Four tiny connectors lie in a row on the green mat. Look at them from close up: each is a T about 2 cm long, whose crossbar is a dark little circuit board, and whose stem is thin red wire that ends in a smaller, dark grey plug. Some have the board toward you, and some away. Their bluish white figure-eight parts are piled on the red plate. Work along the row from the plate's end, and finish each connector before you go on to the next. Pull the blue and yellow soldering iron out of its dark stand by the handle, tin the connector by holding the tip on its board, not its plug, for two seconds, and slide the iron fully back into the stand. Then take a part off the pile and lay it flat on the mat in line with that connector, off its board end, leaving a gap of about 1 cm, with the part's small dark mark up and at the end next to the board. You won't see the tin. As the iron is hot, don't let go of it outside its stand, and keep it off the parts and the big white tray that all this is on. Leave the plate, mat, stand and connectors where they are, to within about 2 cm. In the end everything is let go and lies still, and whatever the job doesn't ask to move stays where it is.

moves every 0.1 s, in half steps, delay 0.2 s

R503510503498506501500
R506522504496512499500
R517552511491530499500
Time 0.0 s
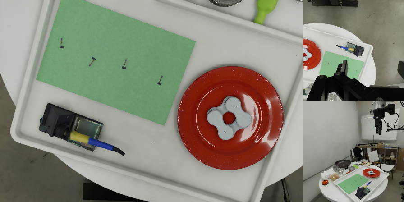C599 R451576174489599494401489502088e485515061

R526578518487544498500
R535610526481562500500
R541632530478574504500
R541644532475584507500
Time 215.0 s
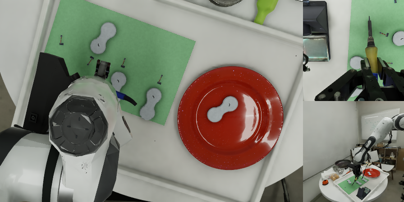C599 R464692228489599503527500596018e471551138

R531460302511506519490
R536462304512506517490
R545476341512504515490
R556492378510504511490
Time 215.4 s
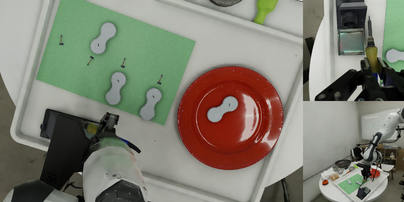C599 R465691204475597507531501595018e480539130

R554508444508502505490
R545520495
R519524517504498499490
R492528524502496499490
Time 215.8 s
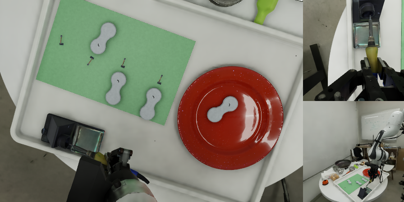C599 R469690191467594512533499594018e490535125

R484526514
R489524504
R498518494
R505512490
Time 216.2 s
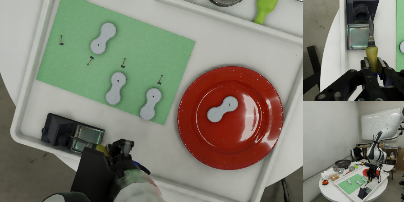C599 R468692195466593513532499595018e491537128

R509508488
R510506488
R510506486
R510508486501498496490
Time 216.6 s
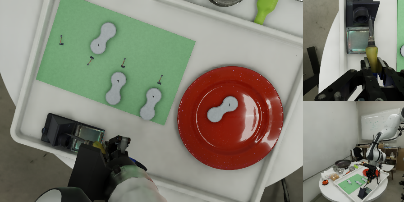C599 R467693196465593513532499595018e491539129

R508508487
R508508487
R509506488
R509504490
R509502490
R510502492
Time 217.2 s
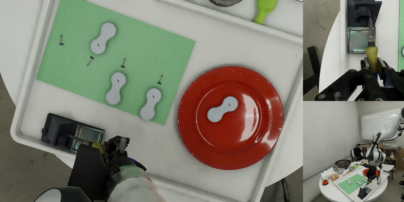C599 R466694196465593512531499595018e491539130

R509502490
R507502491
R505500492
R502498495
R501496497
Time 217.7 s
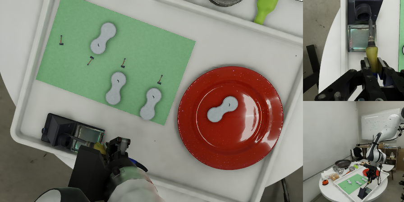C599 R467694195466593513531498595018e490539130

R501496497
R501496497
R501496497
R499496498
R499496498
R499496498
R499496498
R499496498
R499496498
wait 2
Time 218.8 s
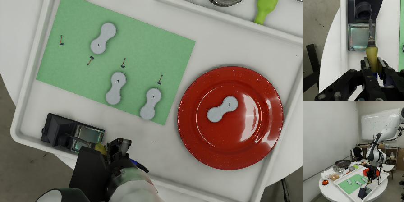C599 R468694195467594513531498595018e490539130

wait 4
R497500499
hold
R497500497
R497502497
R496502495
R496502495
R494502496
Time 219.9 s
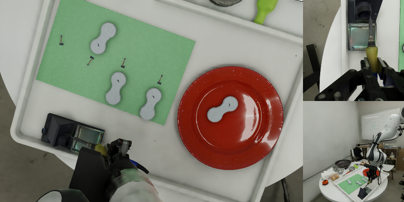C599 R468694194467594513531498595018e490538129

R494502496498496501490
R494502494
R494502494
R494502494
R493502492
R493502492
R495504491
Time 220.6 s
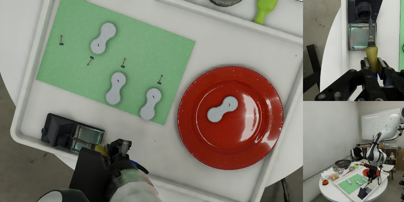C599 R468694194467593513531498595018e490538129

R495504491
R497504492
R497504492
R495504493
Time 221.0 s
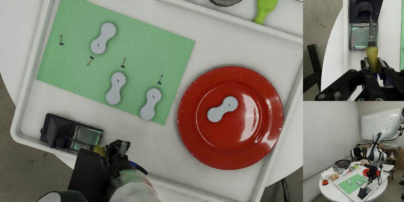C599 R467694194466593512530498595018e490538129

R495504493
R496504495
R496504495
R496504495
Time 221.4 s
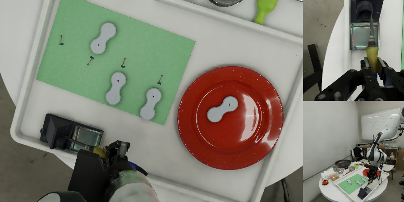C599 R467694193466593512530499595018e490538129

R496504495
R496504495
R494504496
R496502499
hold
R501502504
